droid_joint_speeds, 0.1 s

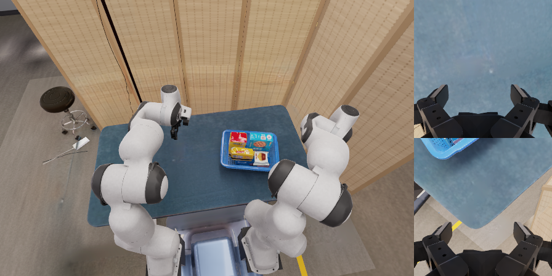R joints -47 -8 4 -133 1 125 -137, 356 -584 274, 0 0 -100, 75 -67 0, 85. L joints -17 5 5 -117 2 121 44, 551 141 275, 0 3 -100, -98 20 1, 85. Camera -151 6 1261, 55 -2 -84, -8 -100 -2

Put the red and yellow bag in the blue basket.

[0.00, 0.00, 0.00, 0.00, 0.00, 0.00, 0.00, 0.01, 0.00, 0.00, 0.00, 0.00, 0.00, -0.01, 0.01, 0.00]
